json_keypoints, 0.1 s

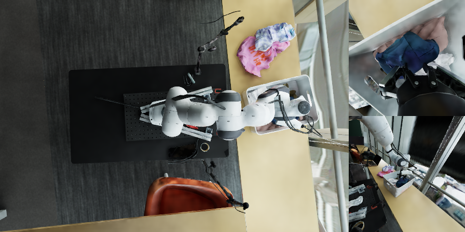R 635 24 122, -2 1 -100, -98 20 2, 54. Camera -11 -52 2008, 1 2 -100, 100 1 1
{"arm": {"points": [637.1, 23.2, 241.8, 671.7, 17.0, 121.2, 598.8, 31.8, 122.4]}}

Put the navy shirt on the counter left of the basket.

{"arm": {"points": [644.5, 25.1, 230.7, 661.0, 21.4, 110.7, 627.3, 29.1, 110.8]}}
